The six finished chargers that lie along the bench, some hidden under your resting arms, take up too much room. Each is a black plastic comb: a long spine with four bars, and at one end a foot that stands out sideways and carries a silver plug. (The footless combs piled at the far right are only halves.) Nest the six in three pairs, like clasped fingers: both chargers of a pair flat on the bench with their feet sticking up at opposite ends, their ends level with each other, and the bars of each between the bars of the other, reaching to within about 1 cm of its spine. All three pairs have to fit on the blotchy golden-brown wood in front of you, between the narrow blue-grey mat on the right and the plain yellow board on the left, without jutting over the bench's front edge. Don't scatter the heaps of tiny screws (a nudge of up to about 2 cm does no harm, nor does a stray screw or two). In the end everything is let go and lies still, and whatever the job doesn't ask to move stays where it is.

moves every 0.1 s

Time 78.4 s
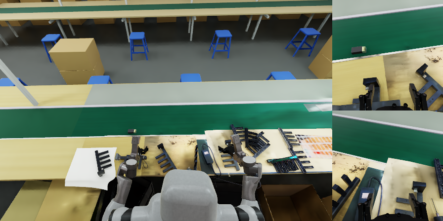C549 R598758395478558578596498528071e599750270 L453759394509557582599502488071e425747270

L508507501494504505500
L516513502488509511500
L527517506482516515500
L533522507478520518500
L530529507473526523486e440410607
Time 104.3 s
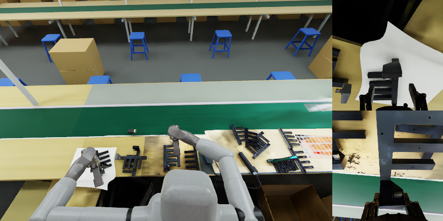C549 R515774423507589544400509498047e572701345 L383777360486598511409492458069e385684278

L495502497
L500502498
L500502498
L500502498
L500502498
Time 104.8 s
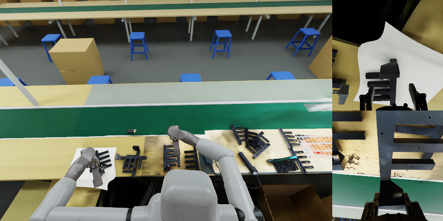C549 R515774423507590544400509498047e573701345 L382778360485598510410491458070e385684278

hold
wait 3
R502509499
R505518497500501500490
R506524494
R504525494
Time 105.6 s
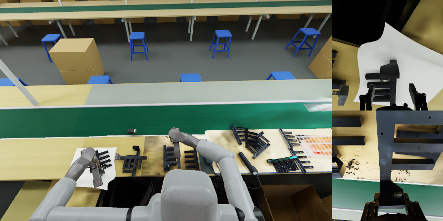C549 R517779422507589544400509499047e573702345 L382778359485598510410491458070e385684278

R501518492
R502512491
R501507492
R502506494
R502508496e501497501
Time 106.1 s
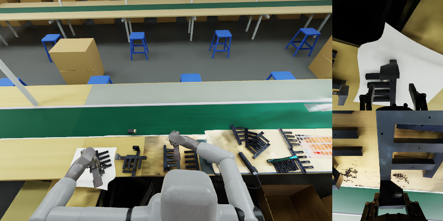C549 R516785419507590544400508498047e574705344 L382778359485598510410491458070e385684278

R502510498e499498501
R501510501
R499511501
R498512499
R498511499
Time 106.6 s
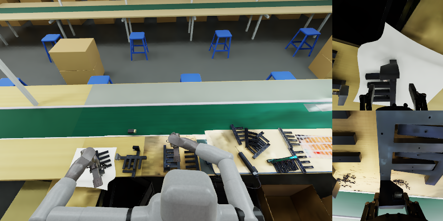C549 R516790418507590544400509498047e573706344 L382778359485598510410491458070e385684278

R499506500
R500503499
hold
hold
R499502499500500500515 L500509501
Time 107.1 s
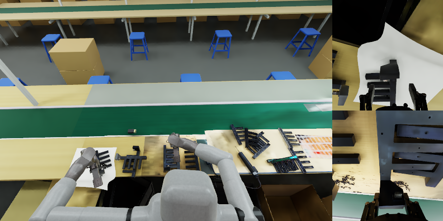C549 R516791419507590544400509499048e572706344 L382778360485598510410491458070e385684278

R499502499500500500515 L501518501
R500502499500500500512 L500524499
L499527498
R500493500 L498522497
R500486500 L498516497
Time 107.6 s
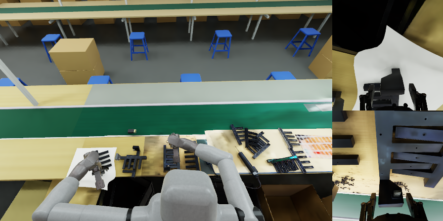C549 R516790418507590544400509498060e573705344 L381789359485598510409491459070e385686282

R501464502 L499508499500500500460
R502448502 L500504500500500500460
R500439504501500500511 L500501501500500500470
R500440503501500500511 L500500501500500500482
R501463503501500500507 L500500500500500500482
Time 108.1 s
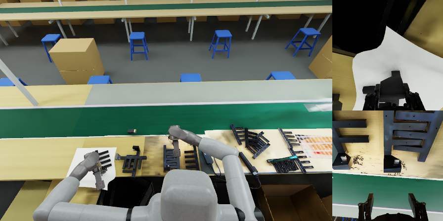C549 R516767418507590543400509499070e577697346 L381791359485598510409491459046e385686282

R501485503e503487502 L500500500500500500482
R503499500e502492501
R501498502
L500494500
L500488500
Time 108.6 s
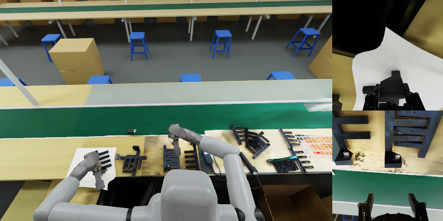C549 R516765418508590544400509499070e578693347 L381790359485598509409490459046e385686282

L500473501
Re500486502 L500462503
Re500486502 L500473505
R503497503 L500488505
L501497502
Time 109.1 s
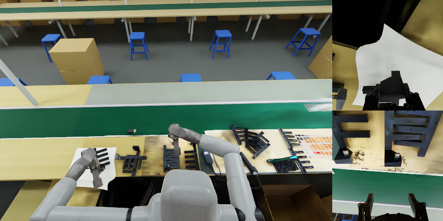C549 R516765419507589544400509499070e577691347 L381780359485598509409490459046e385685278

R501502498 L500498502
L500498502
L500498502
L500498502
hold
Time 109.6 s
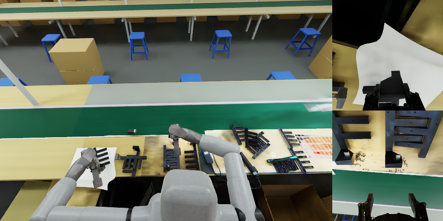C549 R516765418508590544400509499070e578690347 L381780359485598510409491459046e385684278

hold
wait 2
R515500496 L504486500
R531500492 L508471500
R553500488 L524460504501502500490
R564500485e562486486 L537457504501504500490
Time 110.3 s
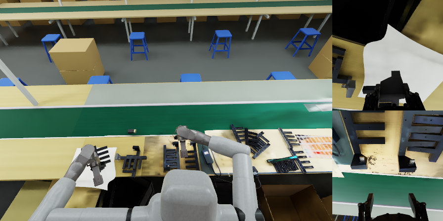C549 R530765414507590543400508498070e592689344 L388768359486599509409490459046e385684277

R570500483e564483480 L552464505502506500490
R570499483 L558471506502505500490
R570499482 L565481505501506500490
R569500481 L566487505501507500490
R567500482 L567495503500507500490
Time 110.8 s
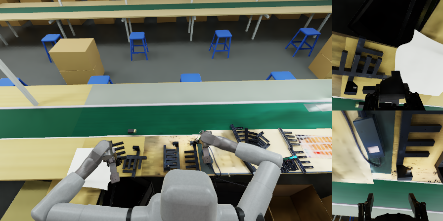C549 R564765405507590544400509498070e621684330 L418757360487599511406491467046e386682284

R566500482 L565497504500506501490
R557500484 L565500503500506501490
R549500487 L565501502500507500490
R538500490 L567503501499507500490
R531500492 L567504502500507501490e529481555
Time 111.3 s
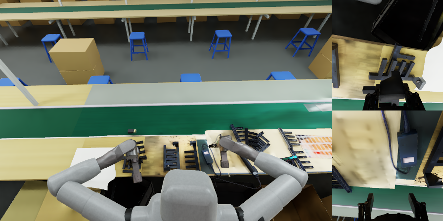C549 R589765398507590544400509499070e635683313 L452757361488599512403492475046e394675307

R516500495 L567505502500507501490e537479555
R505500498 L565505502500506501490
L564505503500506501490
L566507502500506500490
L567508502500506500490e559487541
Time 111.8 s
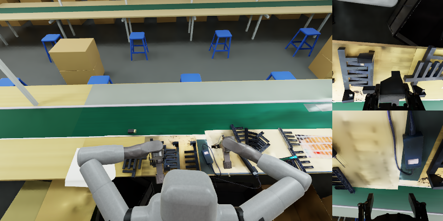C549 R592765397508590544400509499070e637683310 L485760361489599513402491485046e417669331

L567509502499506500490e564486535
L563510506501506501490
L563512505501505501490
L563515501500505500490e564501517
L561516501500504500490e564500511
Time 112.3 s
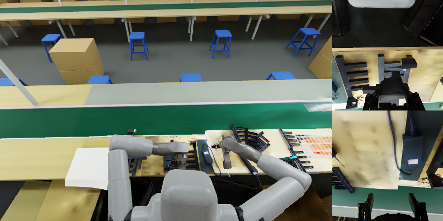C549 R591765397507590544400509499070e637683310 L518766362491599514401491494046e447668343

L547517505501503501490
L540518504500503500490
L526521501
L516521501e522509500
L505514500e513503499
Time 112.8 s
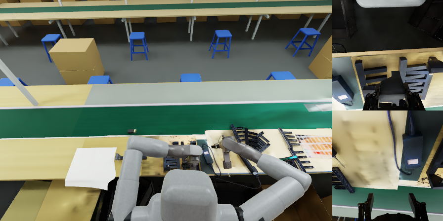C549 R591765397507590544400509499070e637683310 L533774363491599514400492497046e465672344

L500505501
hold
hold
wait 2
L500509500500501500490
L499518500500502500490
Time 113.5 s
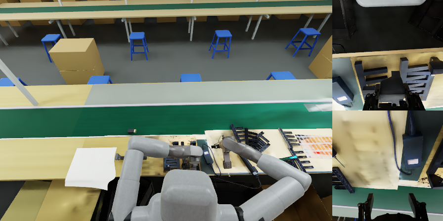C549 R591765397507590544400509499070e637683310 L533777363491599515400492498046e466673344

L498524500
L497524501
L498517504
L499511507
L500506507
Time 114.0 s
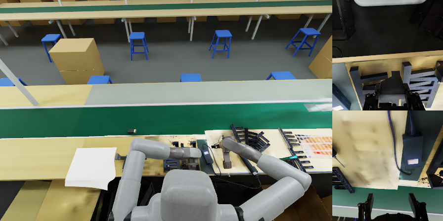C549 R591765397507590544400509499070e637683310 L532785365491599515400491499046e467678345

L499505505e498511501
L500508502e498513501
L500510499
L501512499
L501513500
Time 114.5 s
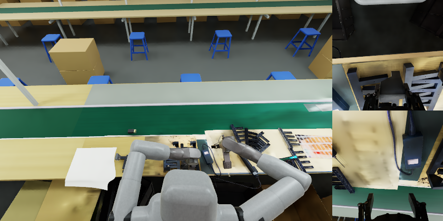C549 R591765397507590544400509499070e637683310 L533789367491599515400491499046e467682345

L501512500
L502509500e501514500
L501505500e499511500
L501503497
hold
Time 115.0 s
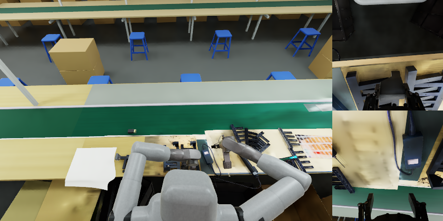C549 R591765397508590544400509499070e637683310 L533792367491598515400491499046e468686345

hold
hold
L500501500500500500515
L501501500500500500515
L501501500500500500512
hold
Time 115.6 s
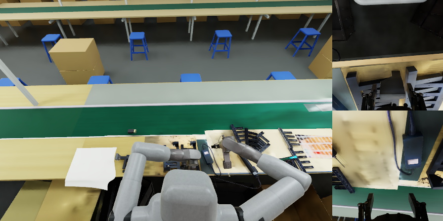C549 R591765397508590544400509499070e637683310 L533792367491599515400491499060e468685345

L500493500
L500485500
L500474500
L500467500
L491469504500506499500
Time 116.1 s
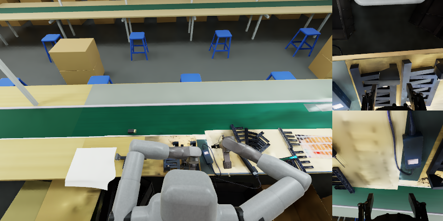C549 R591765397508590544400509499070e637683310 L533783366491599514400491499060e466681345

L482475507499512499500
L463480512498521498500
L451482514497529497500
L437487517497532497492
L435491516498534496492
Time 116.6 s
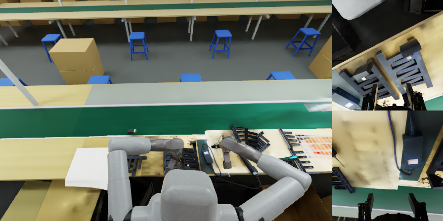C549 R591765397508590544400509499070e637683310 L512773373503599512413497548056e442671343

L433496515499535496491
L435498513499534495495
L434499512499536494493e449503473
L426500514500540494495e459484472
L414500514502544496500e464477471
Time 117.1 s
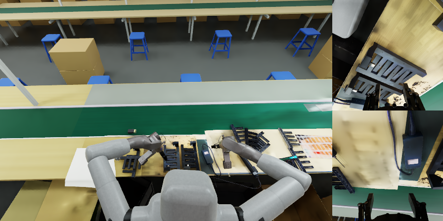C549 R591765397508590544400509499070e637683310 L491772382520597511446501584045e420672334

L402500513503549497500e465481470
L402501507503547499500e467489472
L406503502502542501500e472497476
L428503501501529501500e481502484
L458501506502514499500
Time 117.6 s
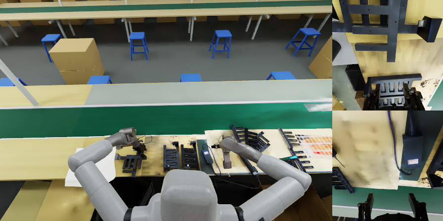C549 R591765397508590544400509499070e637683310 L459772387529596503503496600045e409669325

L486500504502506498500
L493502501
L499502499
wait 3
L499509499498500500500
L499518500
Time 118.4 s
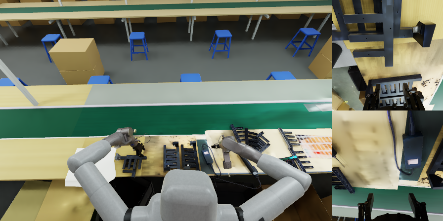C549 R591765397508590544400509499070e637683310 L456774388531595502507496600045e408671325

L499529499498501501500
L499536499
L499526498
L499523498
L500525501
